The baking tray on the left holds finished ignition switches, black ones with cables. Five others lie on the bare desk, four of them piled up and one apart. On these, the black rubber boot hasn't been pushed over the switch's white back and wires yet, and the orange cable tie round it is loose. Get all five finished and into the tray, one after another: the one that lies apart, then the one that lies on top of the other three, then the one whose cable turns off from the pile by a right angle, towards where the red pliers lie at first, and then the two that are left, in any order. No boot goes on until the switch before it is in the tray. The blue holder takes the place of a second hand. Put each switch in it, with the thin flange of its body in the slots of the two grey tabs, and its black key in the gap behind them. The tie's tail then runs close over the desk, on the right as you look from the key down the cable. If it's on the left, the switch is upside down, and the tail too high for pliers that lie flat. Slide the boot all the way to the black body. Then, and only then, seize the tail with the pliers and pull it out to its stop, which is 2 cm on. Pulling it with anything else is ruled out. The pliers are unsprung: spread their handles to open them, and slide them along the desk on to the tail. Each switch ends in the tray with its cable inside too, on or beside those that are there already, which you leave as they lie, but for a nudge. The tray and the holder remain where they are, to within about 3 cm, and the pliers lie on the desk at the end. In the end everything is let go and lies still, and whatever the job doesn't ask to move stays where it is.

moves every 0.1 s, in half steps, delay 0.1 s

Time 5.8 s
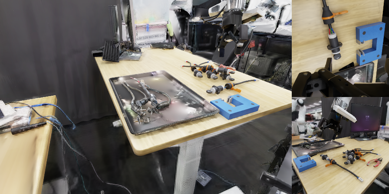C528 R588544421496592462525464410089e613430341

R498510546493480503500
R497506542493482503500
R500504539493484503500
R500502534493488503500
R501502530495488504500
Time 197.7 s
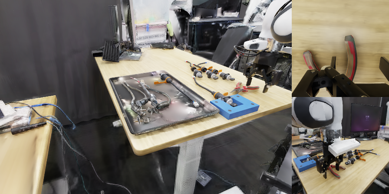C528 R624580418500600500541500409075e650429346

R499504503
R499504503
R499504503
R499504503
R499504503
R499504503
R499504503
R499504503
R499502503
hold
hold
R500500504
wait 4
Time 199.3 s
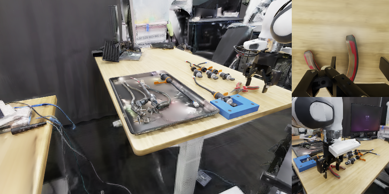C528 R624580419500600500541500409075e650429346

hold
hold
R502500499500500500460
R502500499500500500460
R502500499500500500460
R500500500500500500460
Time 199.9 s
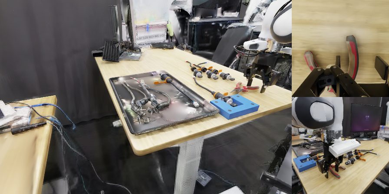C528 R624580419500600500541500409057e650429346

R499500498500500500460
R499500498500500500460
R499500498500500500467
R499500498500500500477
R499500498500500500481
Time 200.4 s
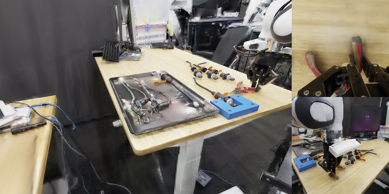C528 R624580419500600500541500409019e650429346

R499500498500500500481
R499500498500500500481
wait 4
R498500494500512500490
R494500490500524500490
R492500484500536500490
R488500481500542500490
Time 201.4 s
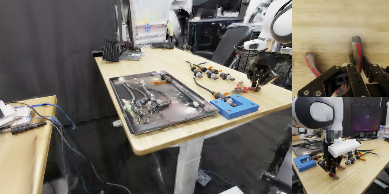C528 R624580419500600500536500407019e650429346

R490500480499532498490
R493500481499520498490
R488498479499512498490
R484500476499508498490
R480500476499506498490
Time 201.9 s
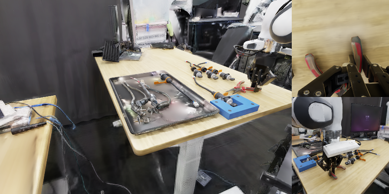C528 R623580418499600500524500403018e649429346

R477498473
R480498476
R479498474
R479498474
R482498475
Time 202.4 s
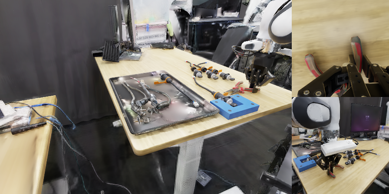C528 R620580417500600500523500403018e648429346

R485498478
R488498481
R491498482
R492498484
R492498486
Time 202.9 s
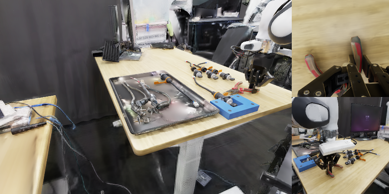C528 R619580416500600500523500403018e647428345

R495498487
R496498491
R497498493
R499498496
R501498497
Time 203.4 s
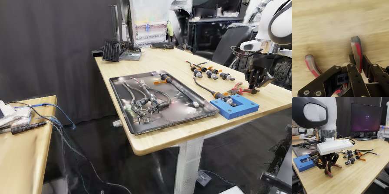C528 R618580414500600500522500402018e646428345

hold
hold
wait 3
R501498502500500500516
R501498502500500500516
R501498502500500500516
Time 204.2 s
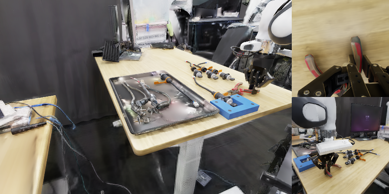C528 R618580414500600500521500402022e646428344

R501498502500500500508
R501498504
hold
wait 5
R501472502
R501444502
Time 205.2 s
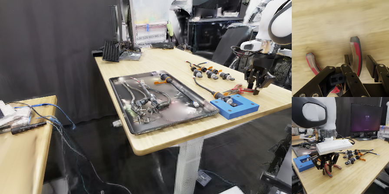C528 R618580414500600500520500402034e646427344

R490440506
R485448510
R479468512500486496540
R475484514499478498540
R474494516497470499540
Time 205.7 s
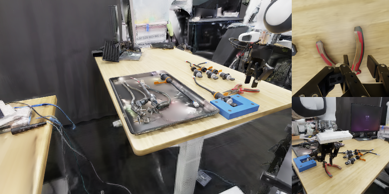C528 R614572416500600501522501402042e642424338

R473498519496464500540
R472504521496464500533
R469512525496464501524
R477528519496474501515
R484540515496482501506
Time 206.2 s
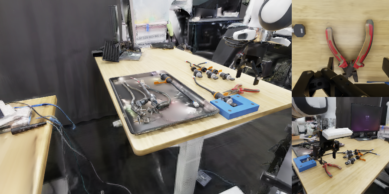C528 R610570418501600502539501408086e642425339

R492536512496490501500
R496538512496494501500
R497536514
R495536515
R493530515
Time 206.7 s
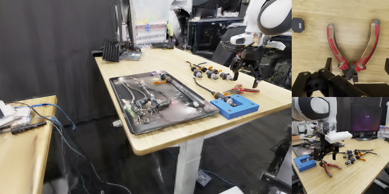C528 R609575417501600499545499411089e644427344

R490530514
R491530516
R493532515
R493534515
R492528514
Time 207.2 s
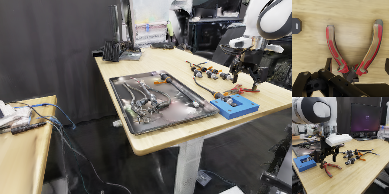C528 R609578417501600499545498411089e645429347

R492524514
R492518514
R493516515
R495514515
R494514513
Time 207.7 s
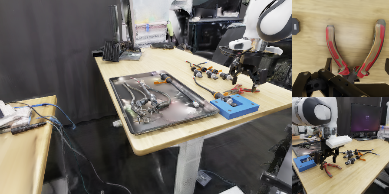C528 R609579418501600499545499411089e645430348

R494514511
R494510507
R497506503
hold
hold
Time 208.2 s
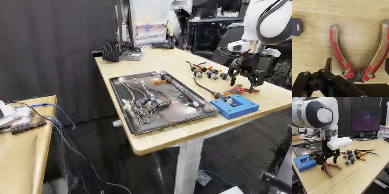C528 R608581419500600499545499411089e646431350

hold
hold
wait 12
R500500496
hold
hold
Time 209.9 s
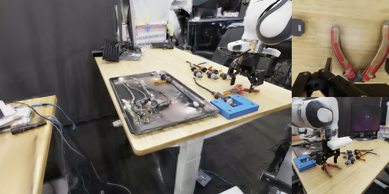C528 R608581419500600500545500411089e646431350

hold
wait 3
R500500500500500500460
R500500500500500500460
R500500500500500500460
R500500500500500500460
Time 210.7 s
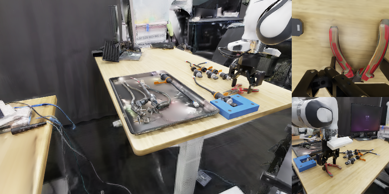C528 R608581419500600500545500411071e646431350

R500502500500500500460
R500502500500500500460
R499502498500500500460
R500502500500500500460
R500502500500500500460
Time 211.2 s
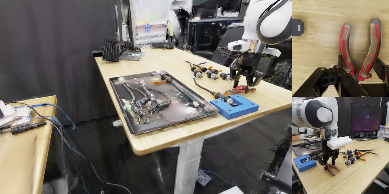C528 R608581419500600500545500411055e646431350

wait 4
R508502503
R518502508
R528502511
R535502514
R543502518
R548502518
R553502520
R556502524
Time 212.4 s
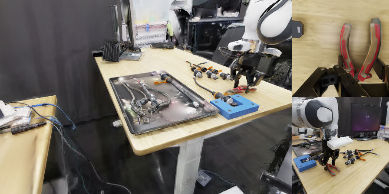C528 R609581419500600500545500411055e646431350

R556502524
R554502524
R549502522
R543502522
R538502520
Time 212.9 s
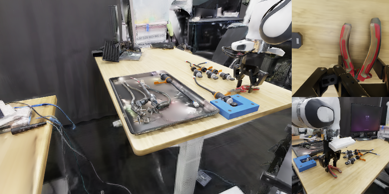C528 R613581420500600500544500410054e647431350

R535502519
R535502519
R535502519
R535502519
R535502519
R535502519
R540502521
R545502523
R545502523
R543502522
R538502522
R538502522
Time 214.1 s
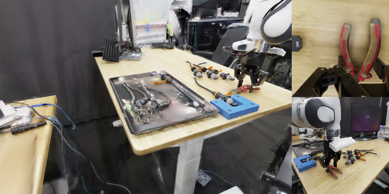C528 R614581421500600500544500410054e648431350

R538502522
R538502522
R538502522
R538502522
R543502522
R546502525
R545502523
R545502523
R545502523
R545502523
R545502523
R545502523
R545502523
R545502523
R540502521
R535502519
R532502516
R527500513
R521500511
R516500509
R516500509
R516500509
R516500509498498501524
R516500509498498501524
R516500509498498501524
R514500508498498501516
R505500507499498503507
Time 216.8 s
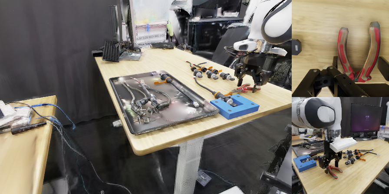C528 R616581421501600500544500410074e648431350

R497500503
R494500500
R491502499
R491502499
R493502498
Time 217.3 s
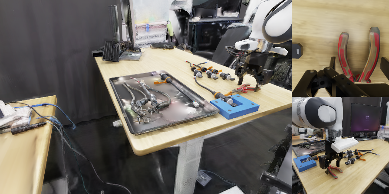C528 R617581422500600500545500411077e649431349

R496502500
hold
R497484499
R495466498
R494450496
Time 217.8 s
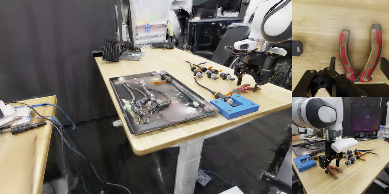C528 R615580422499600499545500411077e649431349

R500440494
R503434492504498494500
R506432489503498492500
R496450478502482493474
R486468469500466496474
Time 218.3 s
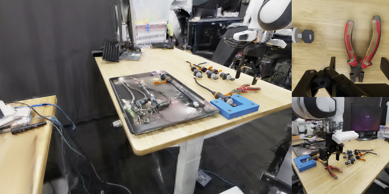C528 R612571423497600499546500411076e647428344

R475482462499456498478
R472492459497450499488
R472494461496448501500
R471494464496446501500
R470496466496446501500
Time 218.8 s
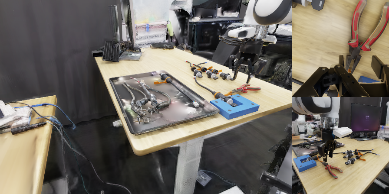C528 R604568418496600495570500429052e645426342

R468498467496446501500
R466500468496446501500
R464502469497446503500e489498500
R463502471494446502500
R461502472494446502500
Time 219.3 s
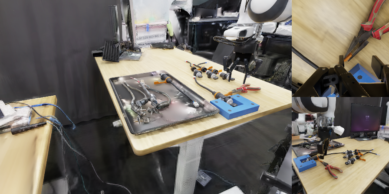C528 R597567412496599491591500458052e644426341

R457502471494446500500
R454500475493446498500
R455500479493444498500
R457502482495444498500
R457504482495444498500
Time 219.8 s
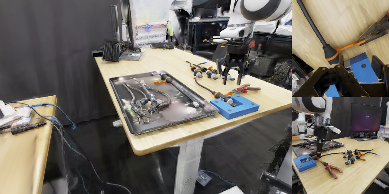C528 R588567406499599485600500491052e644427343

R457504482495444498500
R457504482493444498500
R455504483493444498500
R465516488495456498500
R476528492497468497500
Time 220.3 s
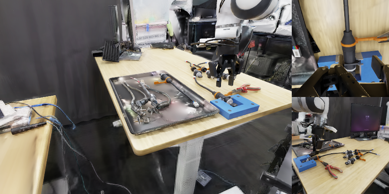C528 R580567402505598481596501526052e643429348

R490540495499480498500e519536549
R501546497501490497500e522536547
R506548500
R504544500
R504538500
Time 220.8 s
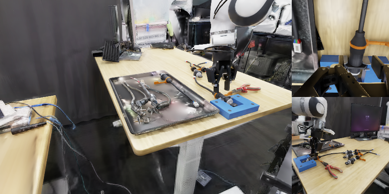C528 R578572400507598480592501538052e645434354

R501528504
R500526504506504498500e508518521
R498526505506504498500e508518521
R497528503506504498500
R499530503
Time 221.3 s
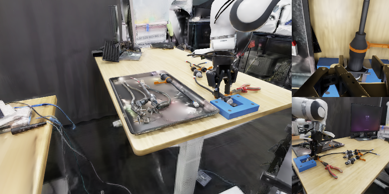C528 R578575399508597479592501538052e647437358

R500524504
R500520504506504498500
R498516507506504498500
R498514507506502498500
R498512507506502498500
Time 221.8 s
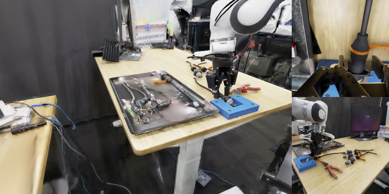C528 R578577399507597478592502538052e648439359

R500512506506502498500
R498512505506502498500
R496508501
R496504501
R498502501
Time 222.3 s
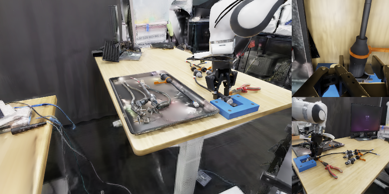C528 R578579399508598480593500537052e648439360

hold
hold
hold
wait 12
R502498499500500500460
R502498499500500500460
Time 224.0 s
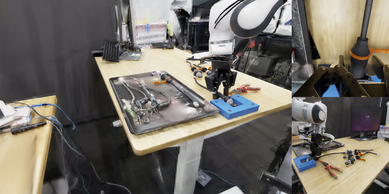C528 R578579400508598480593500537050e647439360

R502498499500500500460
R502498499500500500461
R501498497500500500471
R501498497500500500471
R501498497500500500471
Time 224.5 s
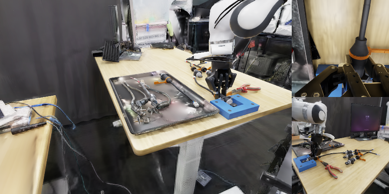C528 R578579400508598480593500537029e648439360

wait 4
R501476497
R501452497
R503414497
R503384497
R500360504
R499350509e511450423
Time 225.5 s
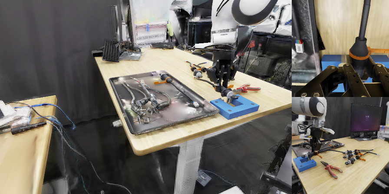C528 R577568400506598481593502536029e649434354

R496386517500514496490e511470451
R489422521497532499490
R482456526496546501490
R477470528494554502490
R471476535494556502490
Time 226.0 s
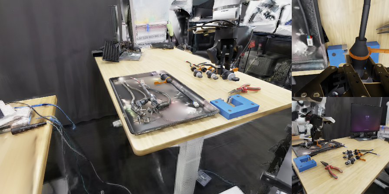C528 R576552401505598482597499523029e649428344

R464480541496558501490
R457482544496558501490
R451484545497558503490
R449486545497558503490
R449488545498558505490
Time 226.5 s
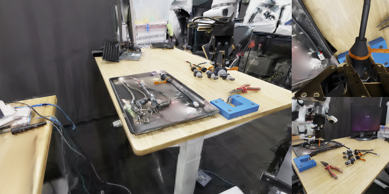C528 R572551406499598480599498488029e647429346

R450490547498558505490
R449490545498558505490
R449492545498558505490
R449492545496560506490
R451494545495560504490
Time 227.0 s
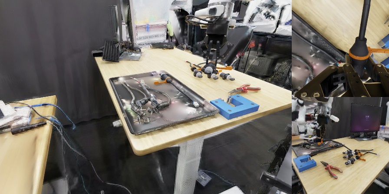C528 R567550413492598483589499454029e645429348

R451494545495558504490
R451496545496558506490
R448496543496558506490
R450498543496558506490
R451498545495558504490
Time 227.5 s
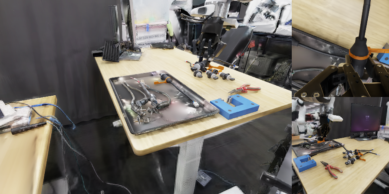C528 R561550419486598488567500426029e642430349

R450500543495558504490
R448500543495560504490
R443500541494560507490
R440502540494558507490
R440504538493558505490e462518525
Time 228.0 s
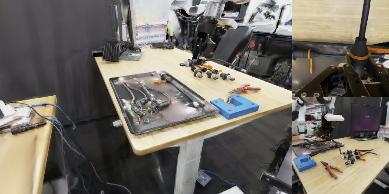C528 R555549425482598495536501407029e638431351

R437506537495558504490e460520524
R437506537495558504490
R438504534495558504490
R441506536495558504490
R441508537494558502490
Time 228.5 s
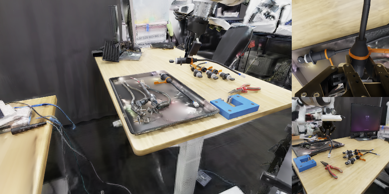C528 R546549430480598502501502400029e632432352

R441510537494558502490
R442514539494558502490
R442516539496558501490
R445520540496558500490
R445520540496556500490
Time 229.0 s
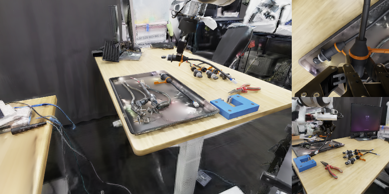C528 R537547435480598508465501406029e626434353

R445522540496556500490
R444522543497556499490
R446524542497558499490
R445526540497558497490
R447528540497558497490
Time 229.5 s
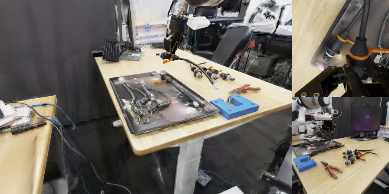C528 R528546440482597515435500424029e618436354

R450532538496556495490
R456536536494556496490
R462546534493552494490
R465556533495548493490
R474580527495534491490
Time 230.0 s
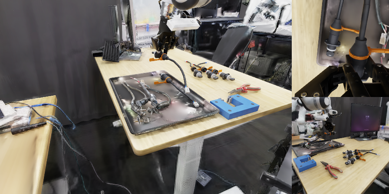C528 R520547445486597520413497451029e611441356

R482600520495520491490
R491612516495510491490
R495610515496506491490
R495596515500504494490e461556526
R492584514500504494490
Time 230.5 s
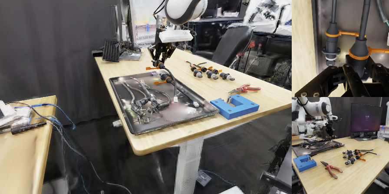C528 R518559446489598519408497460029e606448360

R491572510500504494490
R491564505498504494490
R491558505
R494556507
R494548507
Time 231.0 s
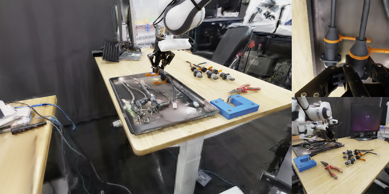C528 R518567447490598519408498461029e603451362

R494548507
R496550506
R496552506
R495550504
R495546504
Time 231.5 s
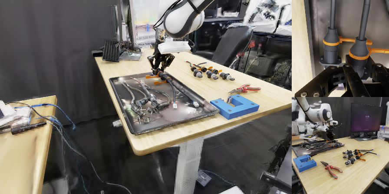C528 R518569447489598519408497461029e603453363

R495540504
R496536506
R496536506
R498532505
R499524503
